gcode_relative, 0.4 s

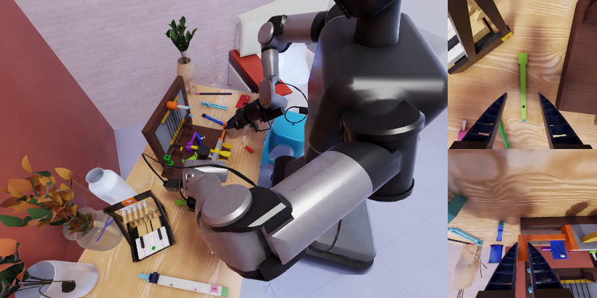R 358 -171 67, 68 -2 -74, 3 100 0, 18. L 399 242 59, 25 3 -97, 10 -99 0, 59. Camera 220 458 796, 13 -55 -83, -97 -22 -1

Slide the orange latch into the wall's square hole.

T1 G91 G1 X-0.3 Y8.6 Z-0.4 A0.0 B0.0 C0.0 S15.1
T2 G91 G1 X0.0 Y0.0 Z0.0 A0.0 B0.0 C0.0 S60.2
